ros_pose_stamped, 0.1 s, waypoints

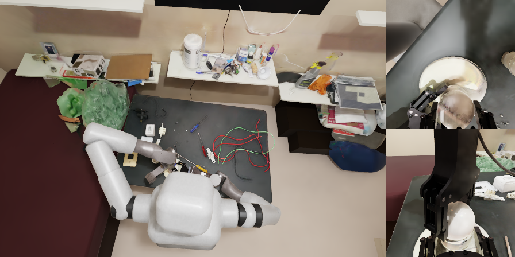R 218 90 48, 22 95 -21, 97 -23 0, 59. L 216 101 79, -1 1 -100, 74 67 0, 57. Camera 25 -13 1238, 36 1 -93, 6 -100 2
right_pose: {position: {x: 0.2177, y: 0.0902, z: 0.0481}, orientation: {x: -0.609, y: -0.484, z: -0.492, w: 0.391}}
right_gripper: {position: 0.0588}
left_pose: {position: {x: 0.2162, y: 0.1007, z: 0.0795}, orientation: {x: -0.407, y: -0.913, z: -0.002, w: 0.005}}
left_gripper: {position: 0.0566}

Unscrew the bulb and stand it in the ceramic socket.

right_pose: {position: {x: 0.2178, y: 0.0902, z: 0.0483}, orientation: {x: -0.611, y: -0.484, z: -0.491, w: 0.390}}
right_gripper: {position: 0.0174}
left_pose: {position: {x: 0.2153, y: 0.0990, z: 0.0813}, orientation: {x: -0.330, y: -0.944, z: 0.000, w: 0.000}}
left_gripper: {position: 0.0462}
